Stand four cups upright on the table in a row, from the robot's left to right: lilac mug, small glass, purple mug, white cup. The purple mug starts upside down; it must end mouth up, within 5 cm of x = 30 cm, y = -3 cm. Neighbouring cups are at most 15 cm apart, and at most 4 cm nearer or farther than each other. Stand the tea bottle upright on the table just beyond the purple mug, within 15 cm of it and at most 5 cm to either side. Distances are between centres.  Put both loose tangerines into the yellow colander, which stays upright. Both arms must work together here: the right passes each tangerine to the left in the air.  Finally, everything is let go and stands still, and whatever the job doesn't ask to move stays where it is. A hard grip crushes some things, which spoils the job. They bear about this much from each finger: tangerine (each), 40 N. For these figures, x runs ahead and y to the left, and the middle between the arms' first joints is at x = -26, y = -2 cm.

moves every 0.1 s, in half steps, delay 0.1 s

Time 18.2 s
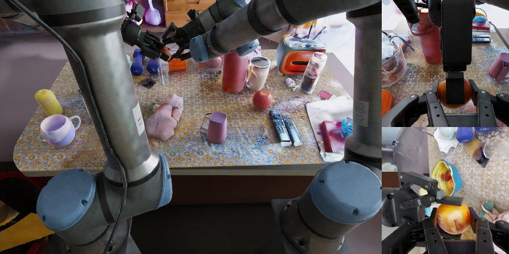C547 R477613444418557498557582501062 L483613443582557502502500400048

R555468499501500499521
R597458494501498496507 L470502500499496504490
R617462490501496493500 L442506499496492507490
R642476483504492487500 L406514496488478519490
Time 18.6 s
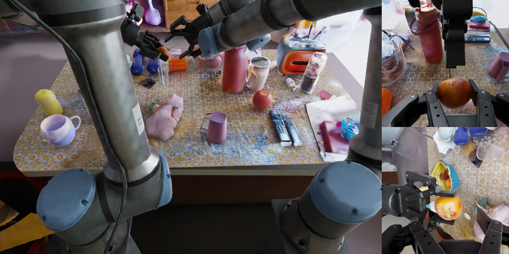C547 R494607443420560497560580503077 L477614443580560503506498400048

R649486479505492483500 L395522494483470528490
R657498475508490480500 L379534490477456541490
R656502477506490478500 L374544491472450545490
R658506481507486474500 L366552487471442550490
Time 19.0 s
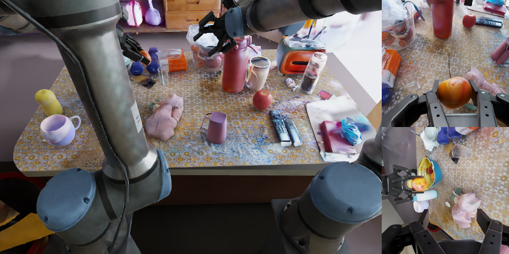C547 R522606439429570494569571510077 L455620441560579512534488407048

R657508488508484470500 L363554487470442551490
R657508502512480463500 L362556486470442551490
R658510511514478458500 L362556486468442550490
R657510521514478458500 L368556485470444548490
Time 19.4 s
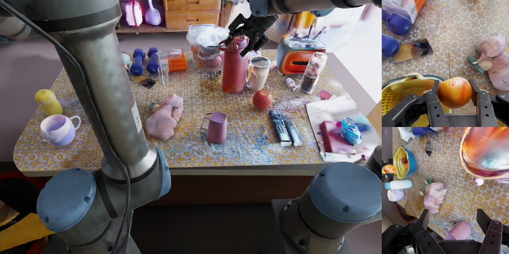C547 R546608439445583492580555522077 L434629439532594512564488424048

R657510526512480460500 L373556485471446547490
R656508531510482466500 L395546488477456541490
R656510531507484469500 L413538492480462534490
R656510531507486471500 L455520497488480519490
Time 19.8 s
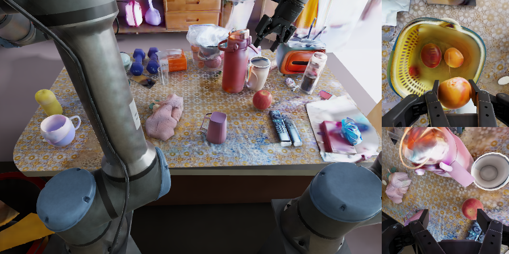C547 R575610444466594493587534535077 L413637436503600502585498448048

R657510532509486473500 L480508501495490509490
R657508532509486473500
R657508532507484471500
R650508531507486471500
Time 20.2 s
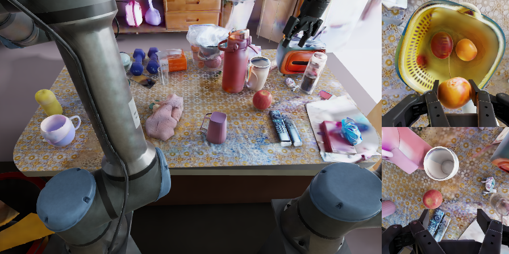C547 R603611450483599496588517544077 L411639436500600500588500452048

R646510530507486474500
R623508525506490478500
R607506522503490481500
R557504511502494489500
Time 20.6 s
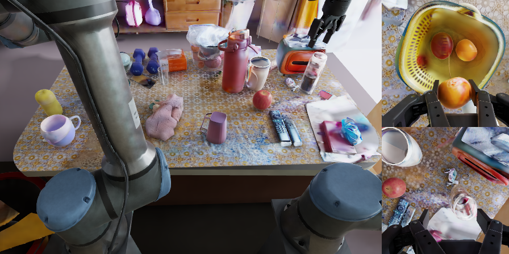C547 R626612455498600499586502551077 L411638436500600500588500452048

R526502504
hold
hold
hold
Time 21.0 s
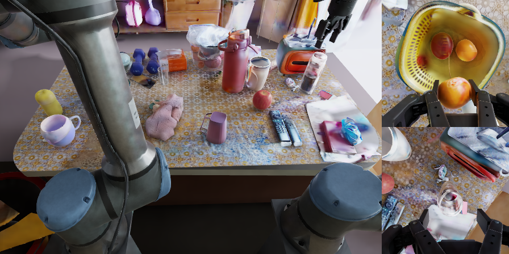C547 R629613456500600500585500552077 L411638436500600500588500452048

R497522500500500500512 L500522500
R499548501500500500512 L500542500
R499574501500500500512 L501566499
R499584501 L503574497
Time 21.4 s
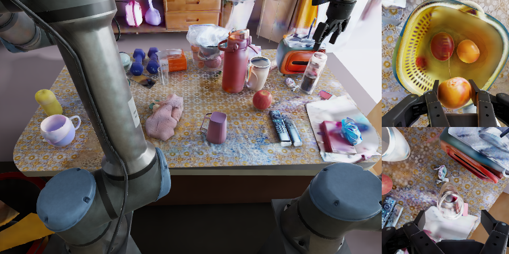C547 R629619456500600500585500552088 L411644437499600500588501452048

R497578500 L503574497
R499568501 L501566496
R500540500 L500548497
R501520499 L500538497
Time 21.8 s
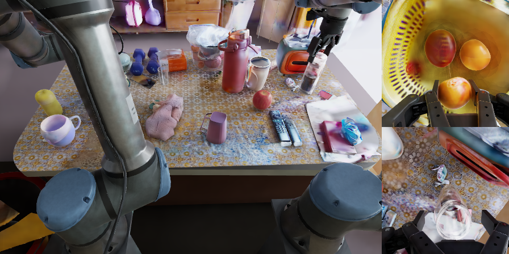C547 R629631456500600500585500552088 L411656436499600500588500452048

R500504497 L501520499
R500504497 L501510499
hold
hold
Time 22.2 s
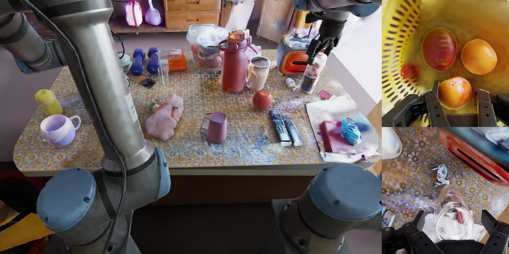C547 R629631456500600500585500552088 L411658437499600500588500452048

hold
R500500500500500500460 L500500497499500499514
R500500500500500500460 L500500497499500499514
R500500500500500500460 L500500500500500500514
R500500500500500500460 L499500501500500500510
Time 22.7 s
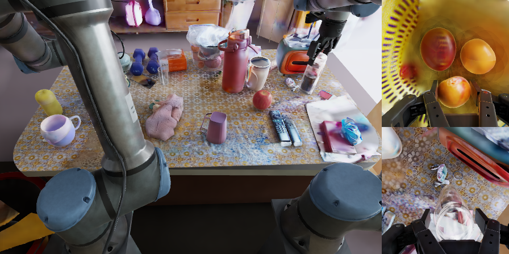C547 R629631456500600500585500552059 L411658436500600500588500452062

R500500500500500500460
R500500500500500500460
R500500500500500500460
hold
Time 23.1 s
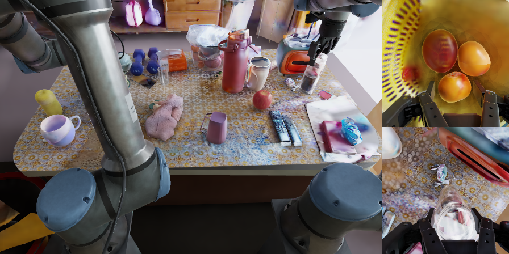C547 R629631456500600500585500552059 L411659436500600499588500452062

R500470492 L500468500500498500500
R498440485 L500436500
R494398468 L501402501499480499500
R491382457 L502394504496466499500
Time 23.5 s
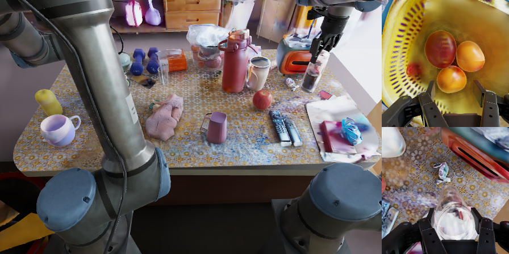C547 R628620452500600499585500552059 L411648436501600498590499457062

R466388448 L521408516491438498500
R445404447 L541426526487426496500
R405436459 L579458550484412497500
R382458466 L599478563483408495500
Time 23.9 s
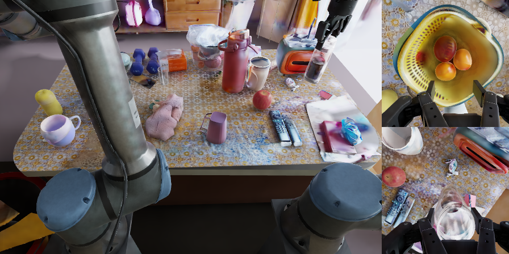C547 R617605444500600500585500552059 L420635442505600492600495504062

R355480479 L623496579483404495500
R348488481 L630500583483404495500
R344492485 L636506585483410495500
R345492484 L636510585483416495500
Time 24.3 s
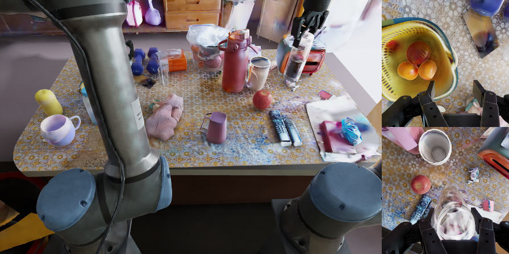C547 R590603440500600500585500552059 L443635457515598487581496559062

R345492484 L629512584486428495500
R343492482 L624514583490436496500
R345494484 L604516570491452498500
R344492485 L589516559493462499500
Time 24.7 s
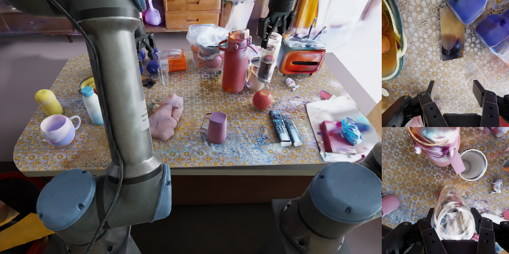C547 R565602438500600500585500552059 L462637470521597487555499583062

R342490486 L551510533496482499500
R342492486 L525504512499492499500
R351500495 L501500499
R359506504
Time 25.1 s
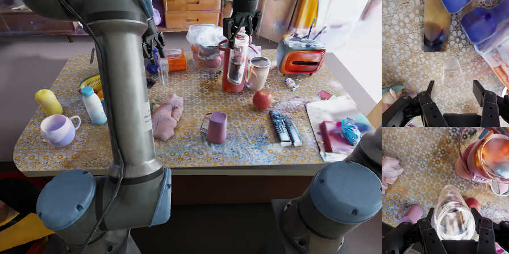C547 R534602436500600500585500552059 L468639475523596487548500588062

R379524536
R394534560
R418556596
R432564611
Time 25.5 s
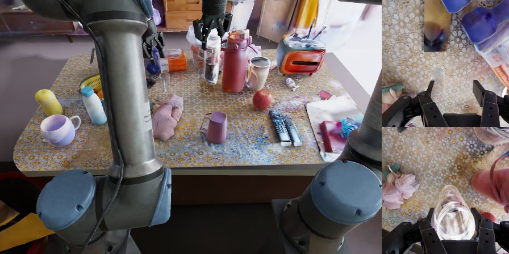C547 R516609447500600500585500552059 L468639475523596487548500588062

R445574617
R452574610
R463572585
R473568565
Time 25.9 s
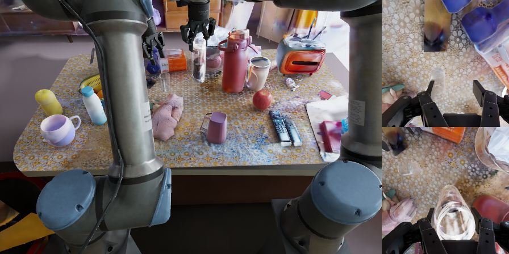C547 R508622465500600500585500552059 L468639475523596487548500588062

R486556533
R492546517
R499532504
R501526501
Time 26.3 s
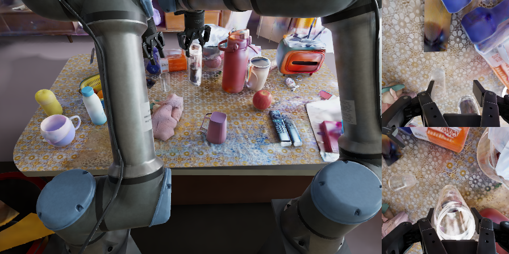C547 R507629469500600500585500552059 L468639475523596487548500588062

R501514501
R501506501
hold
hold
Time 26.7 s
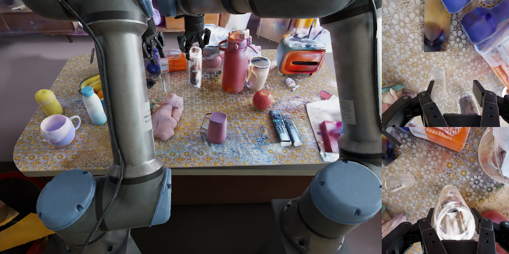C547 R507631469500600500585500552059 L468639475523596487548500588062

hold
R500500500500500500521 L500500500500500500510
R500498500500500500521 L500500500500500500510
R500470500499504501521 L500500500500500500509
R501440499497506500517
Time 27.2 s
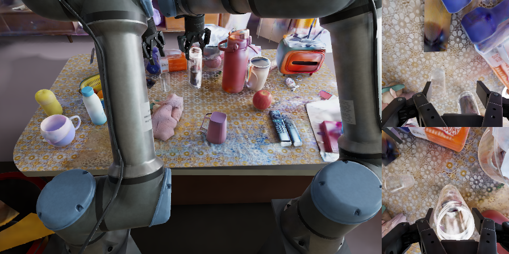C547 R507630469500600500585500552077 L468639475523596487548500588072

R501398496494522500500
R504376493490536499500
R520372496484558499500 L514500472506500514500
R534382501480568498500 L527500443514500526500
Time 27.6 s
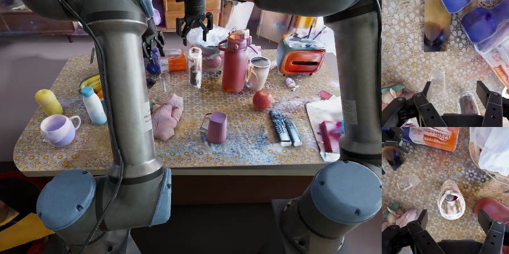C547 R509608468500600492596502528080 L469639472519598490548500588072

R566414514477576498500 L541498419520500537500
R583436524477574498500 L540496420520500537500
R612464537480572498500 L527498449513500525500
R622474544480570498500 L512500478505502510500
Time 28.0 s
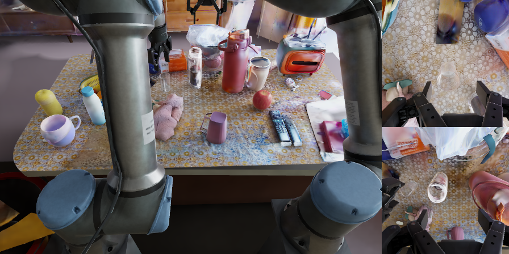C547 R525596473495598480598502482080 L475638460500600500548500588072

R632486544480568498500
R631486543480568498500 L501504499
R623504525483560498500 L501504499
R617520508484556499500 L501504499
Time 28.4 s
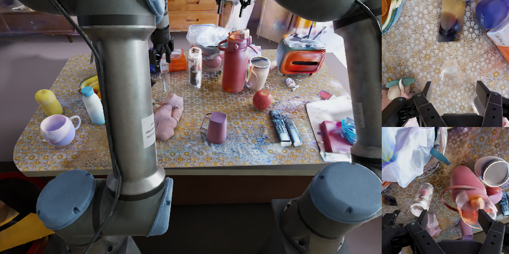C547 R546594480487596474585497448080 L475638461500600500549500587072

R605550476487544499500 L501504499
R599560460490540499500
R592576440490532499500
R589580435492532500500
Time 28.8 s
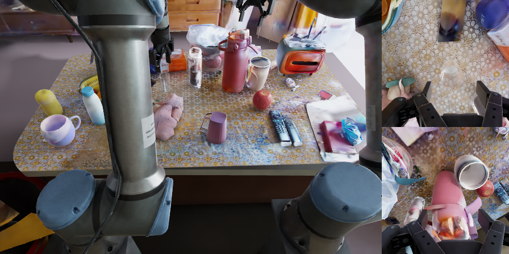C547 R566607472480593470568491427080 L475638460500600500549500587072

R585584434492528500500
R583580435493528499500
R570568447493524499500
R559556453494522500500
